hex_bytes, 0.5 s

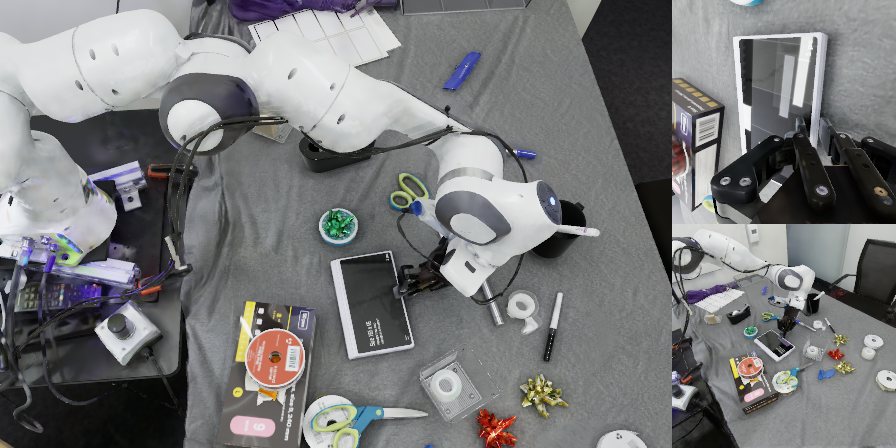R 130 1017 372, -53 85 -8, 83 53 15, 21. Camera 1046, 0 89 45, 100 0 0

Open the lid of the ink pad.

7FB794855800800800C40
